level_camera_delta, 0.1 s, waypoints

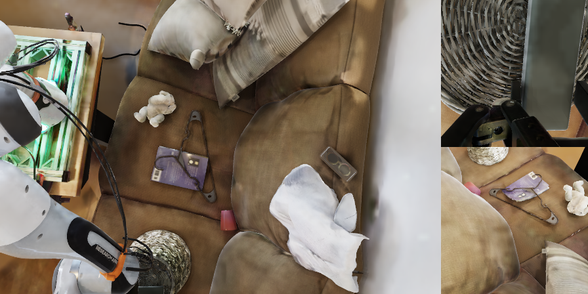R -300 947 -321, 8 98 -19, 8 -20 -98, 50. Camera 1406, 0 99 15, 100 0 0

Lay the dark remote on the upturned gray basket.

R503499496499501497511
